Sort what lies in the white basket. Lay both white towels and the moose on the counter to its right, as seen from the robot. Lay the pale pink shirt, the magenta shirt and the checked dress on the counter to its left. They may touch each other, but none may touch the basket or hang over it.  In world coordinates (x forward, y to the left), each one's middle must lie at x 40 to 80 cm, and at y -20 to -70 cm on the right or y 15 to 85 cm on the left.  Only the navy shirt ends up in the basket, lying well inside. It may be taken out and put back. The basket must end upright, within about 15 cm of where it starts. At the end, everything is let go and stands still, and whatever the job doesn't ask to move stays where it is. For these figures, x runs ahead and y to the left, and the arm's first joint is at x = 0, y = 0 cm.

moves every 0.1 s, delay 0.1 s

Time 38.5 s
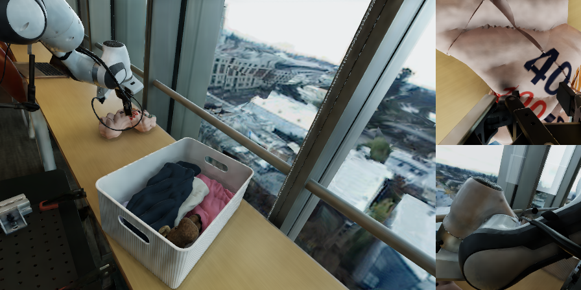C529 R418620497506593536464468588047e394516366

R505507506
R504506505
R502503504
R501500502
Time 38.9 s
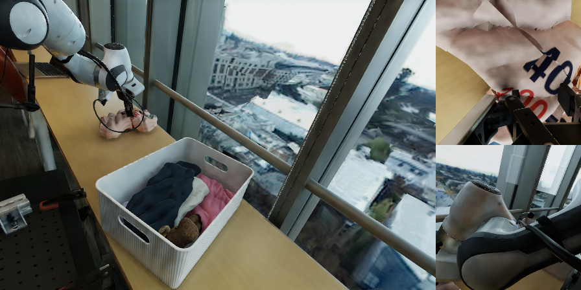C529 R420622498507593537464468588047e394518367

R500498501
R499498500
R499498499
R499499498
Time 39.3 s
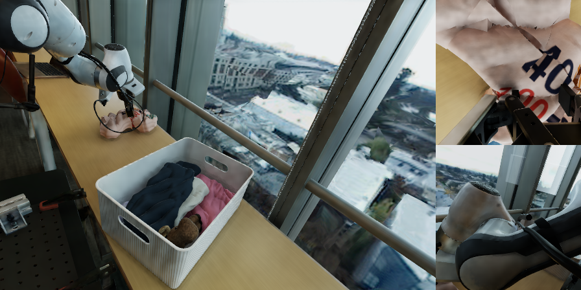C529 R420622499507592538464467587047e394520367

R500499498
R500499498
R500499498
R500499498
R500499498
R500499498
R500499498
R500499498
R500499498
R500499498
R500499498
R500499498
R499499498
R499500498
R499500498
R499500498
R499500498
R499500498
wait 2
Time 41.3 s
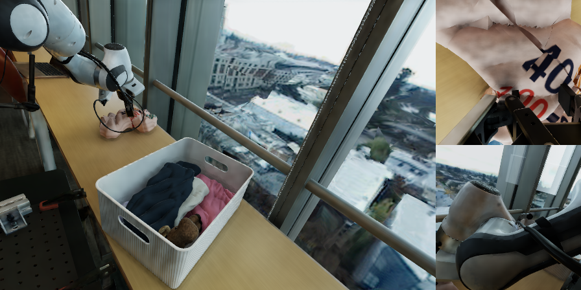C529 R420621499507592538464467588047e394519367

R499480491
R498459482
R503442470499504502500
R508432460497507503500
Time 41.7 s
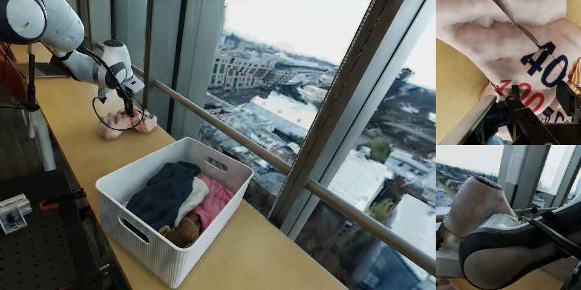C529 R420617497507592537465467588047e394513366

R513434451495510504500
R516440445493511505500
R516453447493511506505
R515463451494510505506
